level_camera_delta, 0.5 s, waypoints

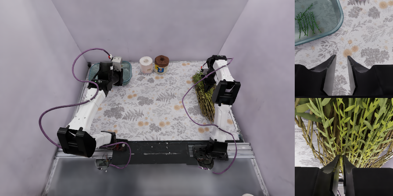R 413 799 541, -1 99 -10, 100 2 2, 6. L -185 621 512, 18 58 80, 98 0 -22, 22. Camera 850, -2 86 52, 100 3 0

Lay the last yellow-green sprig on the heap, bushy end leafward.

R502482509508499499494 L500500500500500500501
